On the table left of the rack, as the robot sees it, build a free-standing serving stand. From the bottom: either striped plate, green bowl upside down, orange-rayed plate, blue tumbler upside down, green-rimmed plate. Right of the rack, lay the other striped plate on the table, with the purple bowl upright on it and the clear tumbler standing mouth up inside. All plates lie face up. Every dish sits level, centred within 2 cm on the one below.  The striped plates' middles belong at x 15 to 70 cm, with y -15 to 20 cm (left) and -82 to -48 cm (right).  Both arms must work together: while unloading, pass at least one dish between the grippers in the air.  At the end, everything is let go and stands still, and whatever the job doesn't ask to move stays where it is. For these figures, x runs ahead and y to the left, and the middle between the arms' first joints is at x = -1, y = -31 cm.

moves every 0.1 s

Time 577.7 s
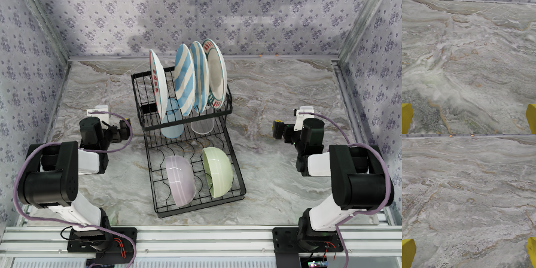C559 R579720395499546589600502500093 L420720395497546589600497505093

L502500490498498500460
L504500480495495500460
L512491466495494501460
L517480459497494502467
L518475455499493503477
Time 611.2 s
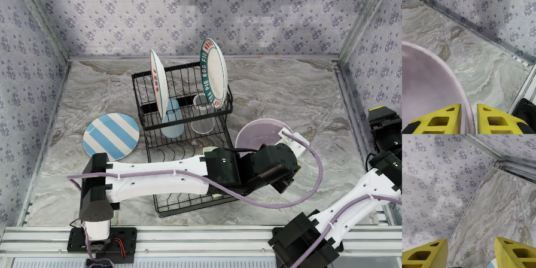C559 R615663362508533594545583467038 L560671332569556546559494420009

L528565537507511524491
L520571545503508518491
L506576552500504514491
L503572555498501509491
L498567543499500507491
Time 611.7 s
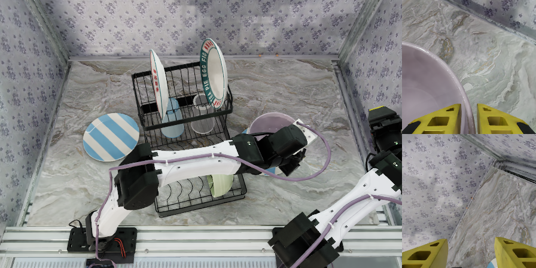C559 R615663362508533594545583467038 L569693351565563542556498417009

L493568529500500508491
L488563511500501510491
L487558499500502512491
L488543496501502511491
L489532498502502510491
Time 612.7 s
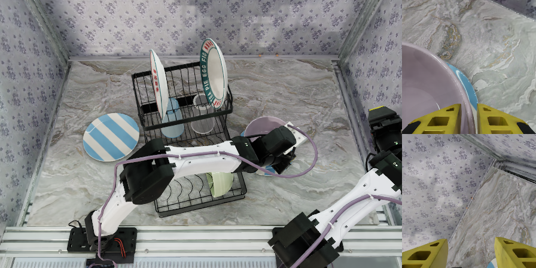C559 R615663362508532594545583467038 L568708357563566541556498417009

L490520499501500509491
L492512500501499506491
L493507500501499505491
L494505499500499504491
L496503498
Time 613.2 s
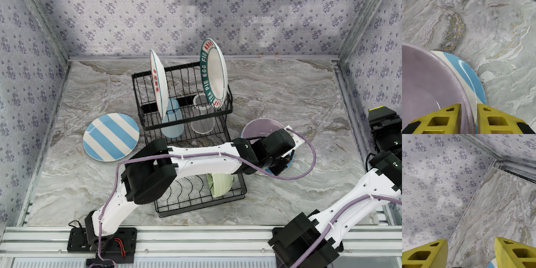C559 R615663362508532594545583467038 L566712357559569542556502417009

L498501498
hold
L501498499
L501498500
L502497500
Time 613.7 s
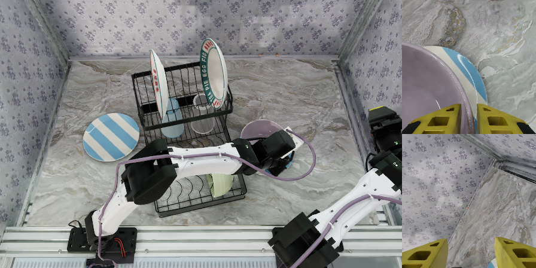C559 R615663362508532594545583467038 L565713357558570541556503417009

L502497501
L502497501
L502497501
L502497501
L502497501
L507502505
L512506510499499498491
L516513513499498497491
L515518515499498497491
L509520512499498498491
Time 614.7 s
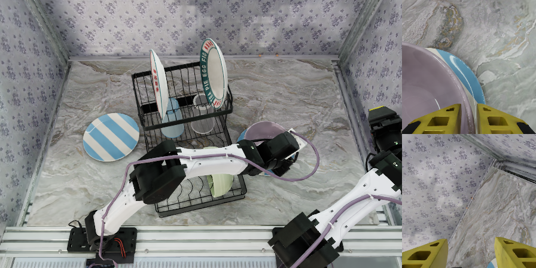C559 R615663362508532594545583467038 L569719358557571541556503417009

L507517509499499497491
L506509509500499495491
L507503509501499494491
L505503508500499495491
L503504507500499496491
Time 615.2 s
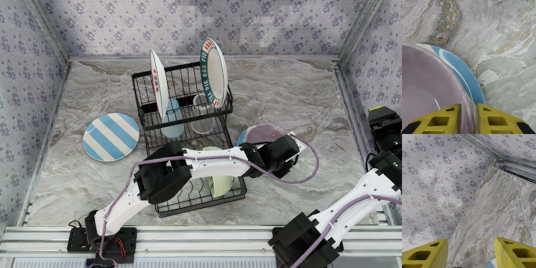C559 R615663362508532594545583467038 L570723358557571541556503417009

L502504507500499496491
L501503507500499496491
L501504507499499497491
L500505506
L499505505
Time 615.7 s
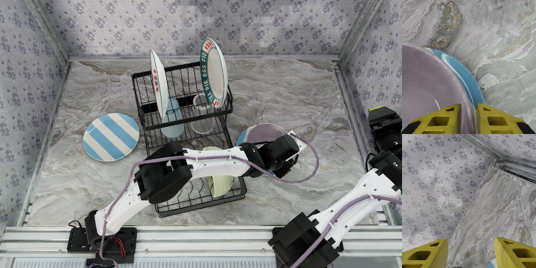C559 R615663362508532594545583467038 L571722359558570542556502417009

L499505504
L498506501
L498506499
L498506498
L498507497
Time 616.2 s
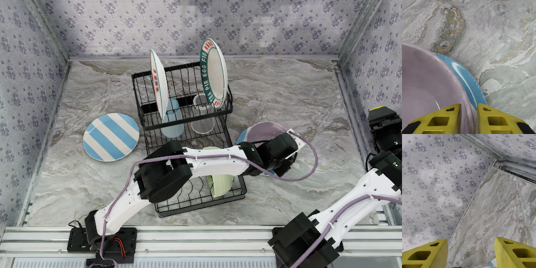C559 R615663362508532594545583467038 L571722361560568543557501418009

L498506497
L498506497499501502526
L497506497499501502526
L497507497499501502519
L496507497
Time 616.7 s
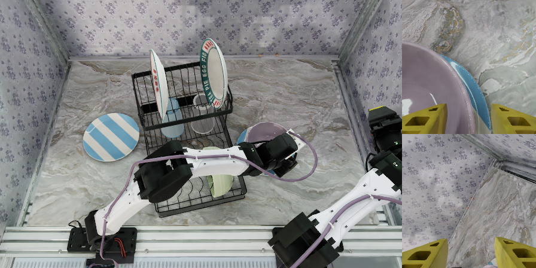C559 R615663362508532594545583467038 L571722361560568542557501418033

L497505498
L498504499
L496496498499500503500
L495488498499500504500
L494472498497498502500
L495453498497496498500
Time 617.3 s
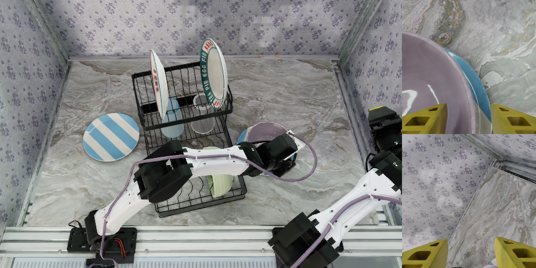C559 R615663362508532594545583467038 L570723360557571541557501418033

L488436495494490491500
L479424491491484485500
L464412484488479481500
L454411478486475479500
L449415475484473477500
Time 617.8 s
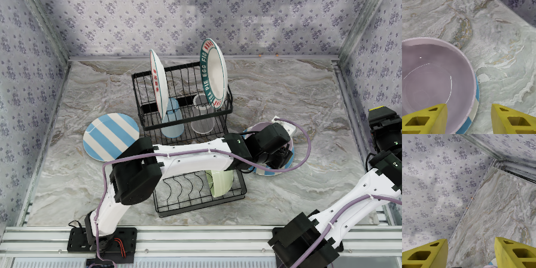C559 R615663362508532594545583467038 L559700356561566543570481431033

L448420475483472475500
L445429471481473472500
L441436470480474469500
L435449473480476466500
L436455476481477463500
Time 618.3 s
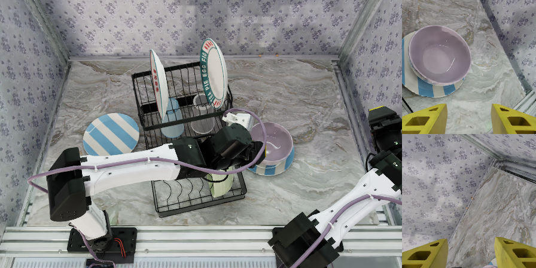C559 R615663362508532594545583467038 L535680346567557548574445462033

L438465480482479461500
L442470483483481460500
L444476485482483457500
L446479487480485455500
L452486493478488452500
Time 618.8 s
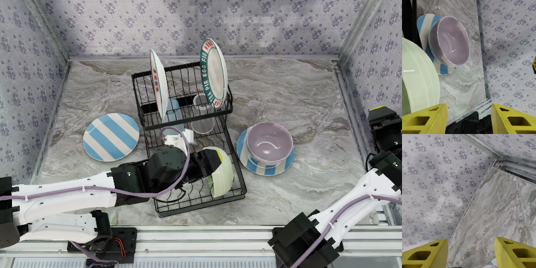C559 R615663362508532594545583467038 L509680338576539552549413494033

L458491499476491451500
L470501507477495455500
L479505511479498459500
L489506513483500466500
L495504512486501471500
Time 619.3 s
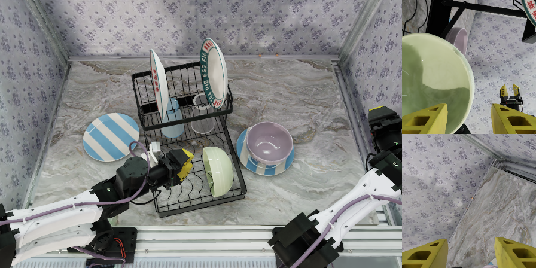C559 R615663362508532594545583467038 L494694345580523556510404526033

L501500508490501478500
L502501506493501485500
L503491502498502488500
L503480501502501489500
L503479499503502491500
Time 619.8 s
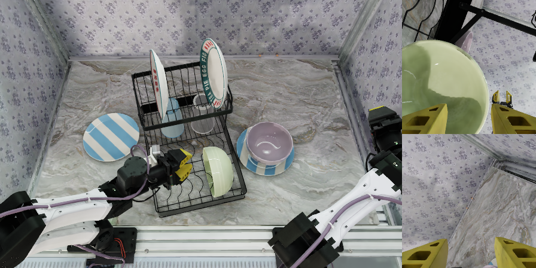C559 R615663362508532594545583467038 L493700347581522554501407537033

L503483498503501493500
L502485498503501494500
L501486499502501495500
L501489499502501496500
L501491499502500497500
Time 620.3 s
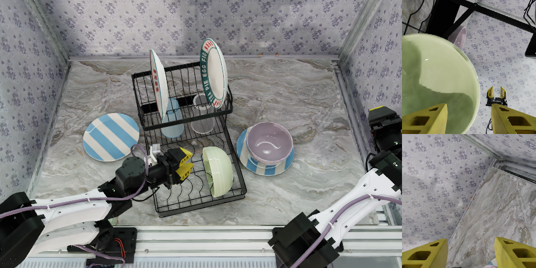C559 R615663362508532594545583467038 L494697347583518553497407536033

L500494500
L500497500
hold
hold
hold
hold
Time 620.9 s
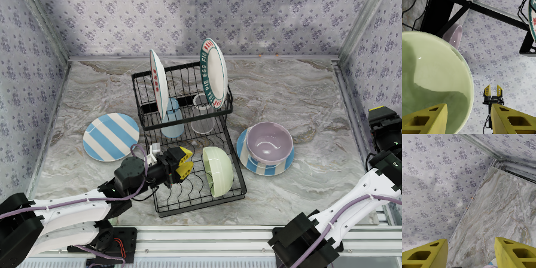C559 R615663362508532594545583467038 L494696347583516553495406534033

L506500504500500500526
L513498507500500499526
L521499511500501499513
L527493513
L529485514503501496500
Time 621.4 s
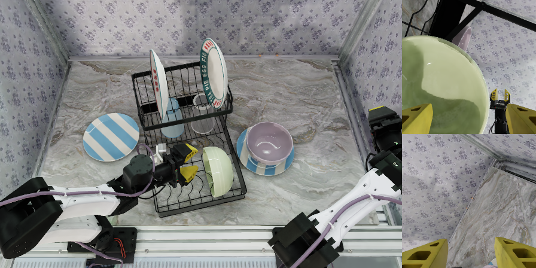C559 R615663362508532594545583467038 L498700349583520552499407538059

L528481512504500495500
L527484510503499495500
L526487509503499497500
L523489509502499497500
L521490509502499498500
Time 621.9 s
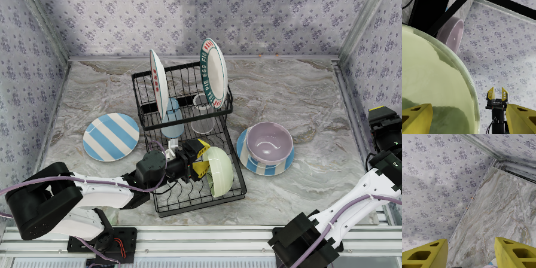C559 R615663362508532594545583467038 L507697351584516551496407536059

L515492507
L511493505
L507494504
L507495504
L507495503
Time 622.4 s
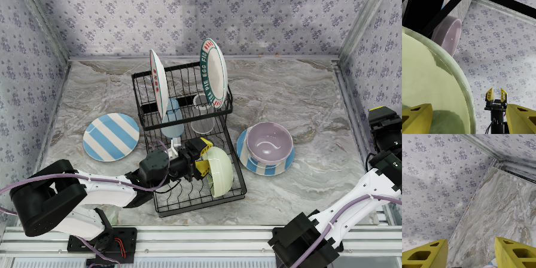C559 R615663362508532594545583467038 L509697352584516552496406535059

L507495503
L505496503
L503498502
hold
hold
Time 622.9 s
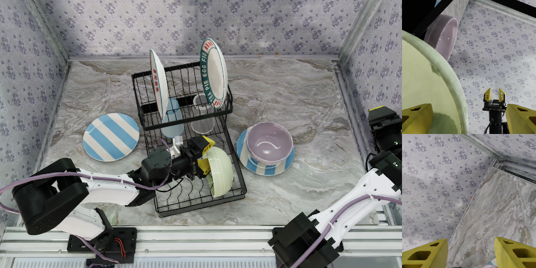C559 R615663362508532594545583467038 L510695353584515552495406534059

hold
hold
R500500500500500500540 L500500500500500500460
R500500500500500500540 L500500500500500500460
R500500500500500500531 L500500500500500500460
R500500500500500500512 L500500500500500500479
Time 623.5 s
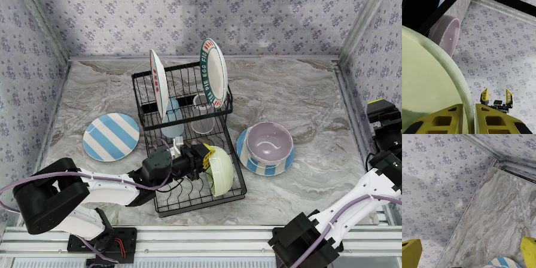C559 R615663362508532594545583467086 L510696352584516552496406535006

R500500500500500500506 L500497501501499499494
L499498501501499499494
L499497501501499499494
L499498501
L498497501501499497494
L496497500501499495494
L494497500502499493494
L492497499502500492494
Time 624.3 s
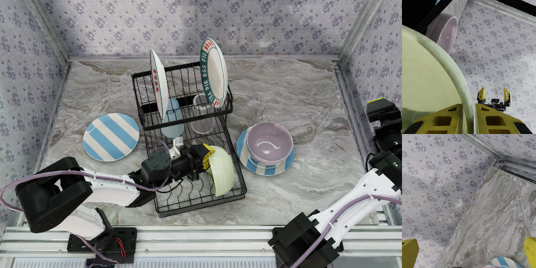C559 R615663362508532594545583467088 L510696352584512552493406534006

L492497499502500491494
L492496498502500491494
L492496498502500491494
L492496498502501491494
L492495499502501491494
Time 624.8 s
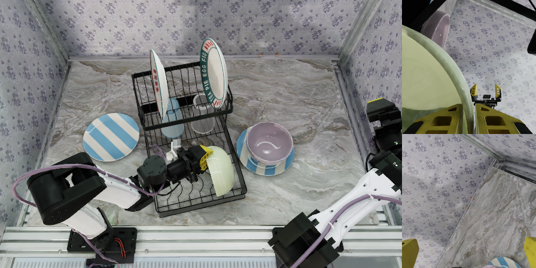C559 R615663362508532594545583467088 L508696352585504553484407532006

L493495499502501491494
L496494499502501492494
L498494499502501493494
R489504500498496503500 L502492500502501495494
R479508499497493505500 L506491501502501496494
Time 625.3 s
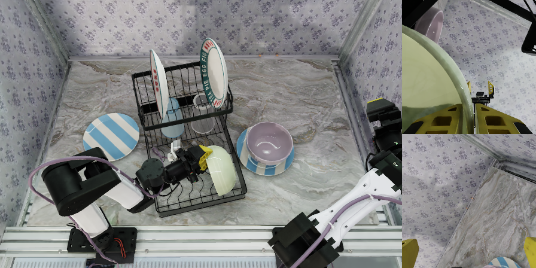C559 R615663362508532594545583467088 L508696352585498553478407531006

R461512498496486509500 L509487502501501497494
R446514496495480511500 L510484504501500497494
R429516497494474514500 L509481503501500498494
R420518497492471516500 L507478502501500499494
R413519497492469517500 L505477502499499504494
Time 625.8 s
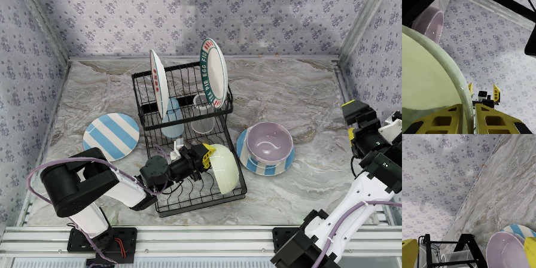C559 R594666362481536591545586476088 L511695353584501554480408533006

R413520496492469518500 L504476503498499508494
R414522496491469520500 L499467504502492508494
R416525496489470521500 L493462507506485506494
R417522497490469520500 L488460501510478506494
R418517498492470518500 L483458497512474505494
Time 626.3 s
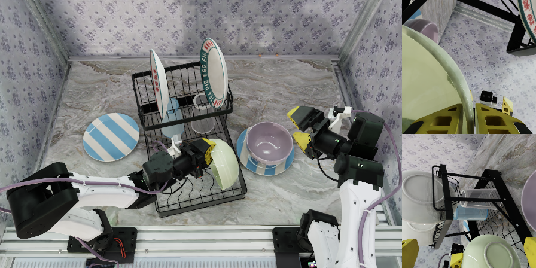C559 R558671360435534568536592488088 L510687353576508564487405528006

R427517498492474516500 L481451493514472503494
R434519498491478514500 L478444493515470501494
R448519492491485510500 L481442493514472499494
R457517485493489507500 L483444492513475497494
R471512483496494504500 L486454494509482497494
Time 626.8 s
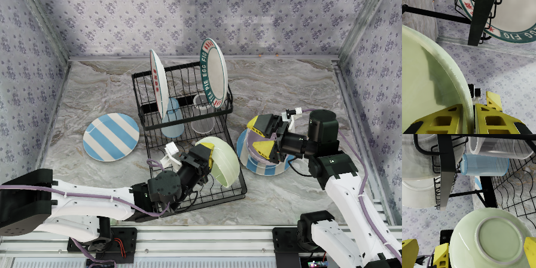C559 R532678355414530541528595489088 L508675346556501583488401509006

R481508483499496502500 L489463495507487496494
R491506491 L491470499505492495494
R496507496 L494474500504496495494
R499510500497502500500 L497475501503498494494
R499511500496502500500 L499475499502500493494
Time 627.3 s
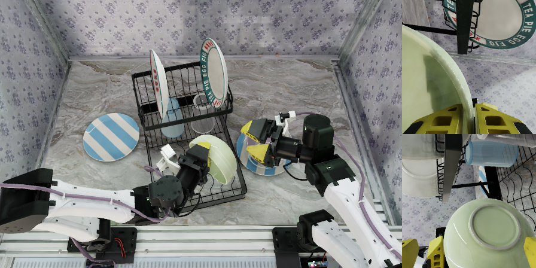C559 R529677352412527539526596491088 L505672345548499588490401505006

R499511499496501500500 L500475499502501493494
R499510499497501500500 L501476498502501493494
R499509499 L500479498502501493494
R500505500 L499484498502501495494
L499490499501501496494
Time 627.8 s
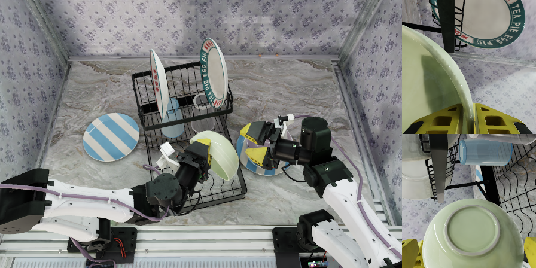C559 R529680352412529539526596488088 L505667345548495588485401503006

L500495499
L501498499
hold
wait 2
R493501504501501499500
R487502508501502499500
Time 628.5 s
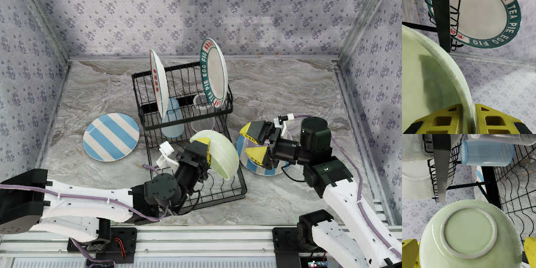C559 R528679352412528539526596490088 L505666345548494588484401502006

R479504511501502498500
R475507514501502498500
R477508510500503498500
R481505505501503499500
R486500501502504500500
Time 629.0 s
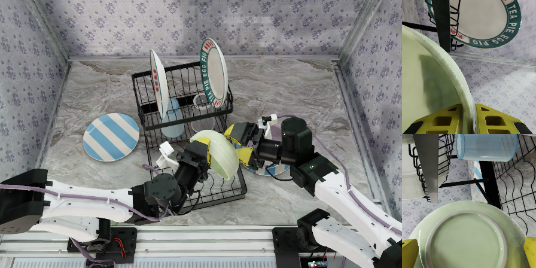C559 R518683353413531537529595490088 L505666345548494588484401502006

R489500499502504500500
R494501500501503500500
R496502499
R497502497
R497502497
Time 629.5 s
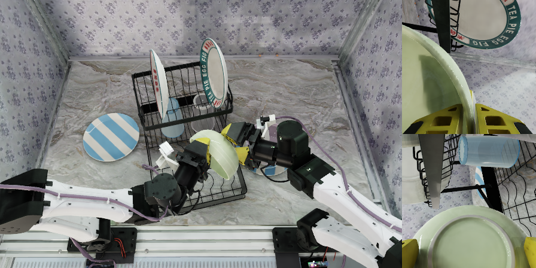C559 R517682354414530542529595490088 L505666345547494588484401502006

R497502497
R498502497
R498502497
R498502497
R498502497
R498502497
R498502497
R498501497
R498501497
R498501497499498500470
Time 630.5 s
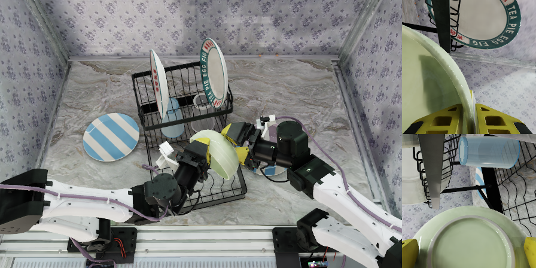C559 R517683354415530543529595490082 L505666345547494588484401502006

R498501497499498500470
R498501496499498500485
R497501495499497500491
R497501495499497500491
R497501496499497500491
R497501496499497500490
R498501496499497500490
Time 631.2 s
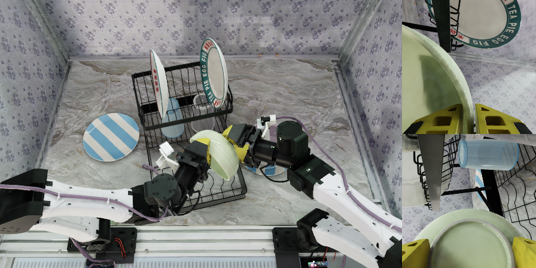C559 R517683354415530544529595490069 L505666345547494588484401502006

R498501496499497500490
R498501496
R498501496
R498501496
R498501496
R498501496
R498501496
R498501496
R498501496
R498501496
R498501496
R498501496 L501500500500501500524
R498501496 L501500500500501501524
R499500497 L500501500500500501517
R503497505503502500490 L498506502500498503500
R503497505503502499490 L498506502500498503500
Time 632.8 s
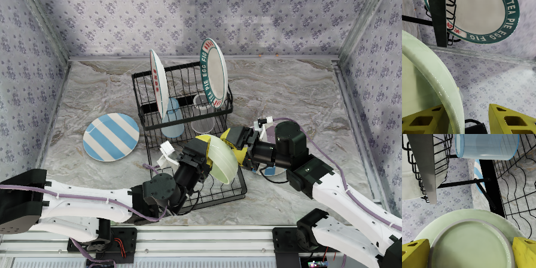C559 R516684352413531539529595488069 L506665344550493586481402503029

R503497505503502499490 L498506502500498503500
R503497505503502499490 L491507495500497504500
R503497505503502499490 L483509489500497504500
R503497504503502500490 L475515486500497510500
R504498507501505500490 L470521484500497517500
R505498509500507500490 L471518495501494525500
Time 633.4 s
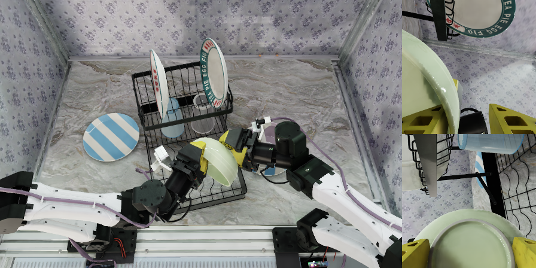C559 R515683350411530534529595492069 L503664338554494584484401503029

R505498509500507500490 L473515504502492531500
R506499511500508500490 L473509514503490536500
R506498510500507500490 L473501518504489538500
R505499508500505500490 L469494523505488540500
R504501506500504499490 L464488526507487540500
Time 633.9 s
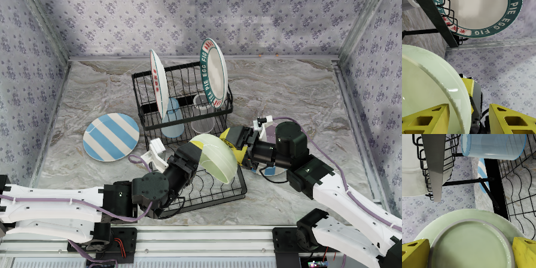C559 R516682352413529540528596491069 L499662340554511583518402501030

R503504502 L458481529508486543500
R499503497 L457479528509486547500
R491493501507500498490 L462499525506489561500
R485488507513503496490 L464515525504489571500
R470486506519504491490 L463514526502491576500
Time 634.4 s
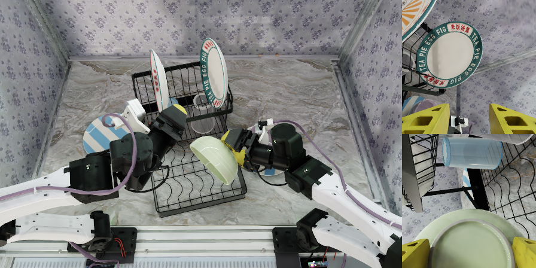C559 R516689353419540544539591488069 L487638350539515591550414493030

R458481504523504487490 L464514525500493579500
R445472503529503485490 L464513518496498576500
R440464506533504485490 L465516512492503572500
R433464506535505483490 L466515505488506561500
R428466504536505481490 L470516501486507552500
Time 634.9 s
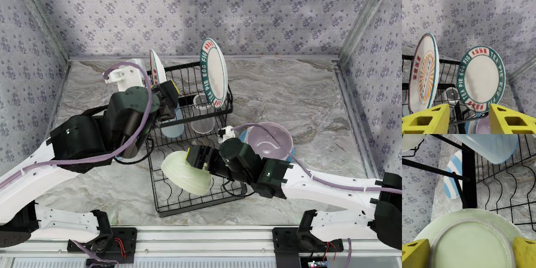C559 R493692347431552550566573516069 L479626357524532592589456492030

R424466502536505480490 L479520500487506541500
R424468500535505480490 L484524500488504533500
R429471500534505480490 L488531500490501528500
R434475499532505480490 L491533501491499524500
R438478500530504480490 L492533501493498521500
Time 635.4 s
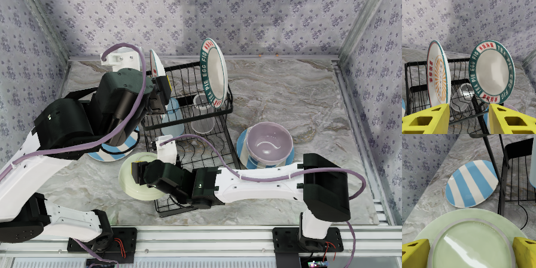C559 R460689342443549566582538542069 L477623357524540588595471488030

R439479500529502481490 L492531502494498519500
R442482509525500484490 L492528502494498518500
R444486517522497486490 L492528502494497517500
R452492533518495489490 L492526502495497516500
R458496545515492491490 L492520502496497513500
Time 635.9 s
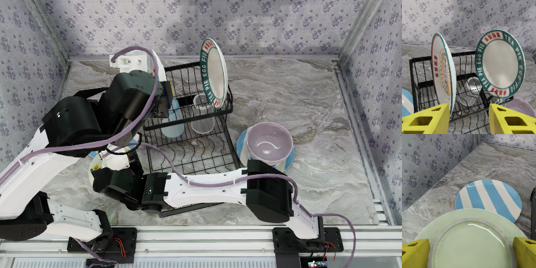C559 R435690345447543573582508556069 L477628357520546587597479489030

R467498560511493495490 L491514501498497509500
R470496566508494499490 L493508501499498506500
R472497555507495504490 L496504500500498503500
R471500539505496507490 L497500500
R474501519504496507490 L499500500
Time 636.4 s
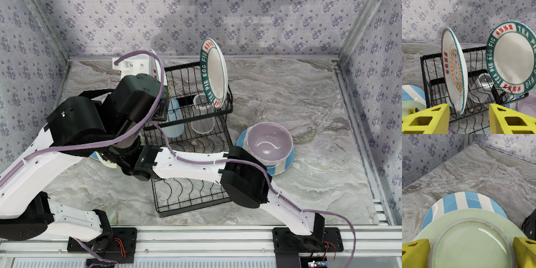C559 R430700370451545574582495557069 L474631357514548586599487491030

R475499507503496508490
R479489499503496509490
R482478499504497511490 L501498500
R483471499504498513490 L501498500
R484470499504499513490 L501498500
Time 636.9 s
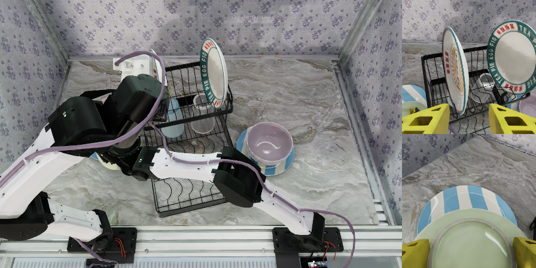C559 R428705371450547573580493560069 L474631357514548586599487491030

R485472499504499512490 L501498500
R485473499503499512490 L501498500
R487475500503499511490 L501498500
R489480499503499509490 L501498500
R493490498501500506490 L501498500
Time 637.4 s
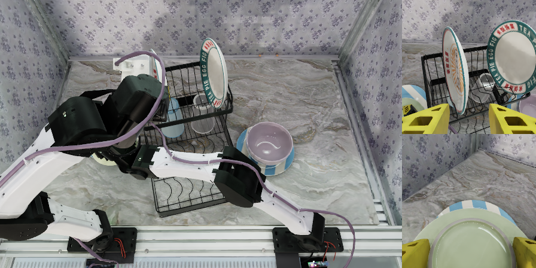C559 R425699372446540574580499560069 L474631357514548586599487491030

R496497497 L501498500
R498500498 L501498500
R499502499 L501498500
R500504501 L501498500
R501503501 L501498499
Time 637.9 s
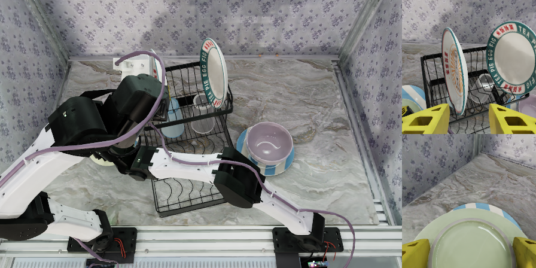C559 R424698371444539574580500560069 L475631357514548587599487491030

R501502501
hold
hold
hold
R499505506500499499490 L502501503504501498508
R496511512500498499490 L504503507508500496508
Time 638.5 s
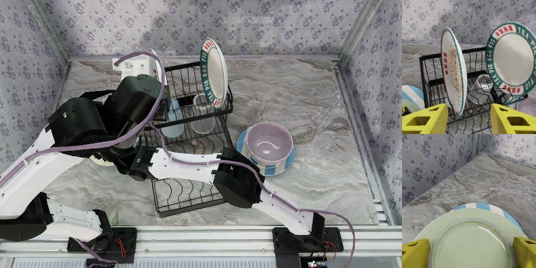C559 R423698371444539574580500560069 L475632357515547587599485491035

R492520520499497498490 L504511509511500496500
R490528526499495498490 L505512512514500496500
R492531533499495497490 L506514513515500497500
R495531536500496496490 L506512514516499496500
R493524532501496497490 L505512517515499497500
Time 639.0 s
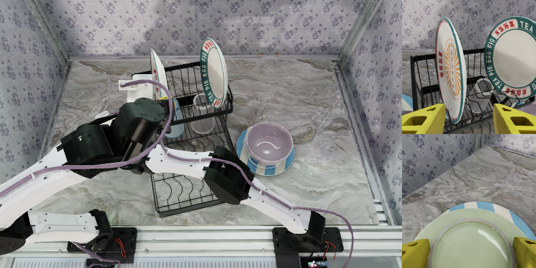C559 R419709381442540571578502562069 L476643360517536592598484488037

R491519525501496497490 L504514519514498497500
R491516516501496497490 L503510523511498498500
R492516511500496496490 L503507524509499499500
R496518507500497495490 L505502525507500499500
R499519506500497494490 L508505524504502499500
